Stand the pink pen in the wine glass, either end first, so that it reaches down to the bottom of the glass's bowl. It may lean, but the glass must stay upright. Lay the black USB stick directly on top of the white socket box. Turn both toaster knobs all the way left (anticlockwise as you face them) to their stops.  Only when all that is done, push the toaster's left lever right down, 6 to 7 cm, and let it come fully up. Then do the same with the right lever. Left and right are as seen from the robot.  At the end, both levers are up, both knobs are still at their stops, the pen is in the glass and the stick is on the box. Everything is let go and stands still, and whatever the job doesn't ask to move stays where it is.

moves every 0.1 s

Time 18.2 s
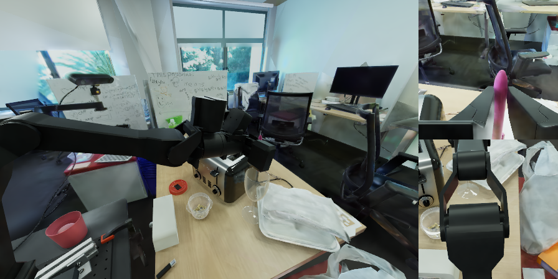C526 R537544337585521548549500413007

R502505502
R502510502
R502514501
R501516501
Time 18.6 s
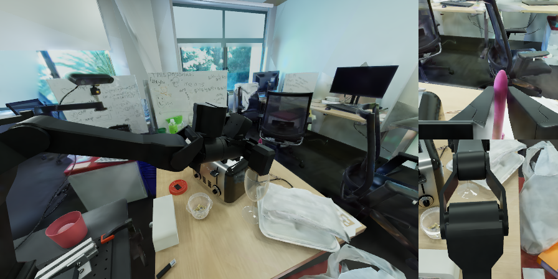C526 R537548338585520548549500413007

R501517500
R501516500
R500516500
R500514499
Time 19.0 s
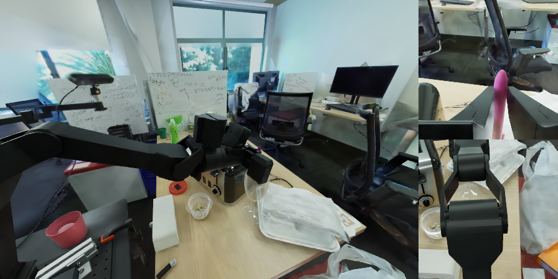C526 R537554338585520548549500413007

R501515500
R501515501
R501516501
R501517499
